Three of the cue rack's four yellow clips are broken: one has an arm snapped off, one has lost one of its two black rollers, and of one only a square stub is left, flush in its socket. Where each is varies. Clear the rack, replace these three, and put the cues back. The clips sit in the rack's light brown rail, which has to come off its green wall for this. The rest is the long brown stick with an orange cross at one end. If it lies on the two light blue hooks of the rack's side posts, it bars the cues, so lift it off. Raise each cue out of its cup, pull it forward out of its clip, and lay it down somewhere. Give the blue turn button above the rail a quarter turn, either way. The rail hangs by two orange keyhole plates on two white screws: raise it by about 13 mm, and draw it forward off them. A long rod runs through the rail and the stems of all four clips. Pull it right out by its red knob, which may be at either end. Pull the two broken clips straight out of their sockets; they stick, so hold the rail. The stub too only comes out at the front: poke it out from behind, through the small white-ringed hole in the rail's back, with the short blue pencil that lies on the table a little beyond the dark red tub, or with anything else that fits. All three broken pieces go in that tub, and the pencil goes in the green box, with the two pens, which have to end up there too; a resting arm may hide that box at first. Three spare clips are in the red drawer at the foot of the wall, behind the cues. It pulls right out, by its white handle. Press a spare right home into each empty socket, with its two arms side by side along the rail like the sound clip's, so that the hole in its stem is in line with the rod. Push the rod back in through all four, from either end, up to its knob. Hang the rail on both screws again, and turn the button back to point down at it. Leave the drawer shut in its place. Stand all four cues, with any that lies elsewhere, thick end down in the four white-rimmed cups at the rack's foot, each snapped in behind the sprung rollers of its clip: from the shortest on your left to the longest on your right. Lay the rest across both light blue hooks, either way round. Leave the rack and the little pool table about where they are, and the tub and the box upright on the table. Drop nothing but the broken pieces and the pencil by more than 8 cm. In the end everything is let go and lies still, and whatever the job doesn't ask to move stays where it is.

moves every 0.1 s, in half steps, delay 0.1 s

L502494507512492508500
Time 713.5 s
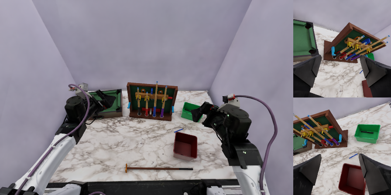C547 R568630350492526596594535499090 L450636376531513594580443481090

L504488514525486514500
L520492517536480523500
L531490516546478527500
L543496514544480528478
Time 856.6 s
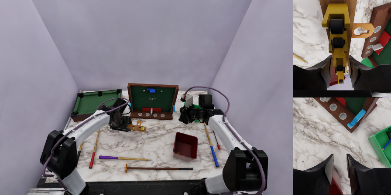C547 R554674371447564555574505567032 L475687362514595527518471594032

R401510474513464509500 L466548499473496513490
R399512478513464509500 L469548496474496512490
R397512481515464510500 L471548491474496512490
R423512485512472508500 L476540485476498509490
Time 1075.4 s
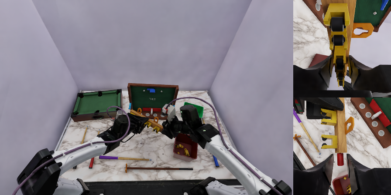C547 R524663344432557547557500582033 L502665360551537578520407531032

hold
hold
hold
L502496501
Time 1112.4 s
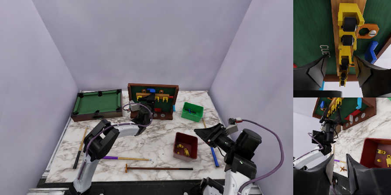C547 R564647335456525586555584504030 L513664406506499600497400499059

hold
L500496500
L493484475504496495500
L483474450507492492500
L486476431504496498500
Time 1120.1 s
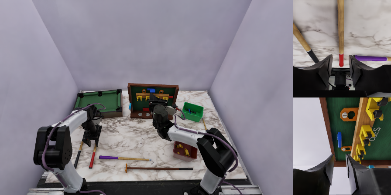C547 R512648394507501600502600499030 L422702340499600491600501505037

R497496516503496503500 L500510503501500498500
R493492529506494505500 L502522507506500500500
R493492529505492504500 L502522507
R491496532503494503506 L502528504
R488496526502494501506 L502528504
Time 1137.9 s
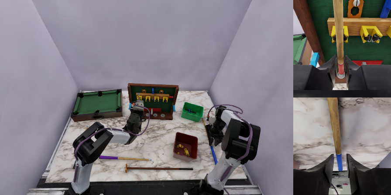C547 R607708344501600493600499496032 L491673397506492600600499494013

R493518486 L497506497
R495516488 L497506497
R495514488 L497506497
R495514488 L497506497
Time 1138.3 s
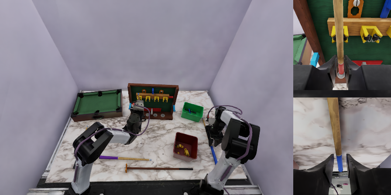C547 R607709343500600493600499496032 L491673397506492600600499494013

R495510490 L497506497
R498506496 L497504497
R498504499
R498504499
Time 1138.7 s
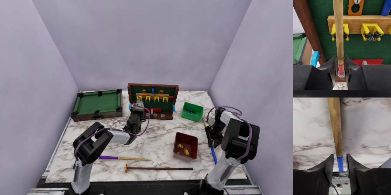C547 R607710342500600492600500496032 L490674397506493600600499494013

hold
hold
hold
hold
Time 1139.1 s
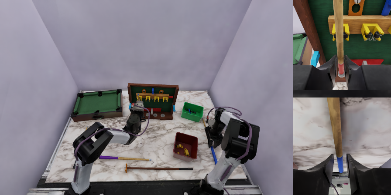C547 R607711342500600491600500496032 L490674397506493600600499494013

hold
R498500499499500502468 L502508501497500500490
R498500499499500502468 L502512501
R498500499500500500479 L502518501496500502490
R498500499500500500487 L503524503495500503490
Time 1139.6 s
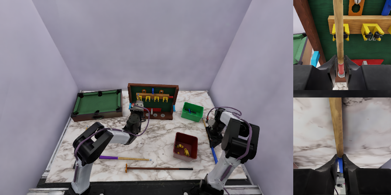C547 R607711342500600491600500496013 L490674397506493600600499494013

R498500499500500500487 L503526503495500503490
R498500499500500500487 L503526503495500503490
L502520501
L500512503
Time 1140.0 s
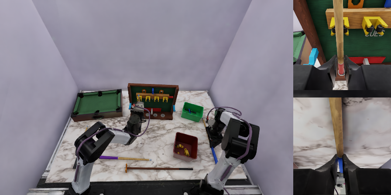C547 R607711342500600491600500496013 L491677397506495600600500494013

L499510502
L499508502
L499508502
L499508502
L499508502
L499508502
L499506502
L499504502
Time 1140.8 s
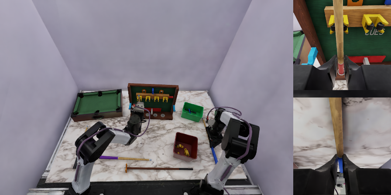C547 R607711342500600491600500496013 L491678397507495600600501493013

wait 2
R492476482492500503490 L500516503489500504490
R484450464483500507490 L499532504480500504490
R479434455479500508490 L499540504475500504490
R486422477492500506490 L499534507473500506490
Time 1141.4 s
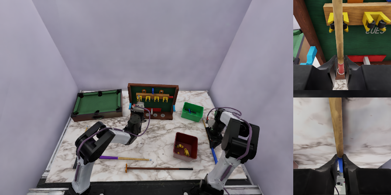C547 R606710339498599487600502496013 L491679398507497600600500493013

R496416510510502501490 L499534504471500506490
R507420535525502496490 L497534503469500508490
R510428546534504495490 L498534506469502508490
R504430541535506496490 L496534507469502508490
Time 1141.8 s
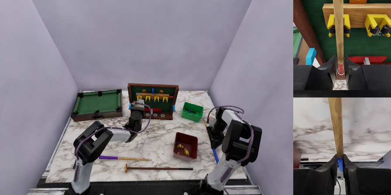C547 R604703337497599487600503496014 L491679399505503600600499495013

R500430537534508498490 L496534505471504509490
R491416537538510499490 L499514502482502505490
R483404538543512500490 L499494502495502503490
R473392540546516503490 L500494500
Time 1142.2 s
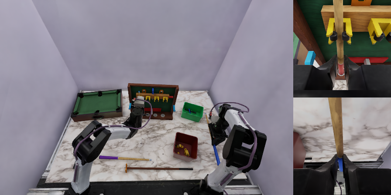C547 R604696340497600499600503495014 L491679402505509599600499495013

R467386540547520504490 L500496500
R464390541544520504490 L497496500
R462390544543520503490 L499494502
R458390548544518501490 L500496500
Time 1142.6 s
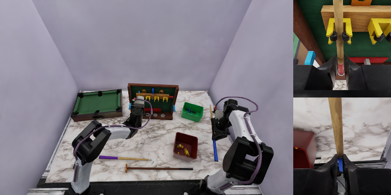C547 R600683343497598517599505487014 L491679402505509599600499495013

R458394551543516500490 L500496500
R458392554545516497490 L500496500
R458390557549518495490 L500496500
R461396556548516494490 L500496500
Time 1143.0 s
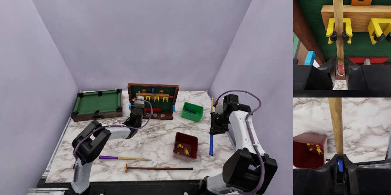C547 R594673347499595531598507483014 L491679402505509599600499495013

R464392562552516492490 L500496500
R466388569555518489490 L500494500
R473394567552518490490 L500496500
R469390569555518489490 L500496500
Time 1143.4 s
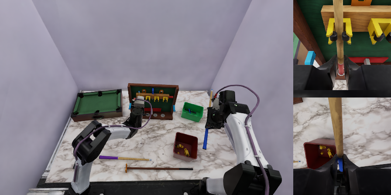C547 R586664351501589546598508481014 L491679402505509599600499495013

R466386569559518491490 L500496500
R473396564556518491490 L500496500
R466390566560518492490 L500496500
R465386567563520492490 L500496500
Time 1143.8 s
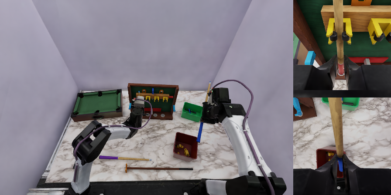C547 R579656357506581559598508480014 L491679402505509599600499495013

R467396562558518492490 L500496500
R462398562561518495490 L500496500
R460398561562520496490 L500496500
R467408553558518498490 L500496500
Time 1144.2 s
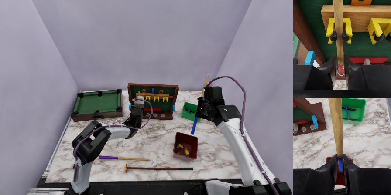C547 R571648363511568573597507479014 L491679402505509599600499495013

R455410554561516500490 L500496500
R452410554565518501490 L500496500
R461416548558516500490 L500496500
R448414550564514503490 L500496500
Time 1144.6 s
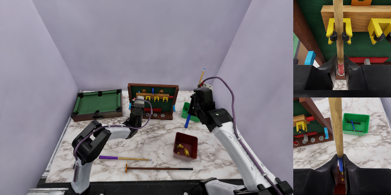C547 R562644368513554583598507480014 L491679402505509599600499495013

R447408552570516505490 L500496500
R460416542562516509490 L500496500
R447416542566512510490 L500494500
R446414543570510511490 L500496500
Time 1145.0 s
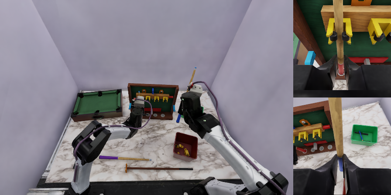C547 R552642372513537592598509482014 L491679402505509599600499495013

R438432544573508508490 L500496500
R427440540574502507490 L500496500
R437452541568502507490 L500496500
R450462539564500506490 L500496500
